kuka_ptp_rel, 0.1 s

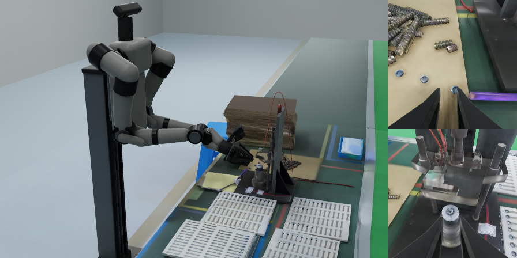R joints 22 -2 -23 -111 -14 27 5, 562 -2 132, 91 19 -37, 21 -98 1, 19. L joints 34 -2 3 -113 -15 19 -15, 507 179 26, 87 -7 -48, -8 -100 1, 18. Torso joints 720. Base. Camera 910 -1656 868, -31 88 -34, 94 34 0

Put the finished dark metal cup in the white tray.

R: PTP_REL {A1 -0.95, A2 -0.94, A3 0.53, A4 2.11, A5 -0.11, A6 -0.92, A7 -0.10}
R: GRIP(20.4)
L: PTP_REL {A1 -0.19, A2 0.17, A3 0.00, A4 0.00, A5 0.15, A6 0.00, A7 -0.35}
L: GRIP(20.0)
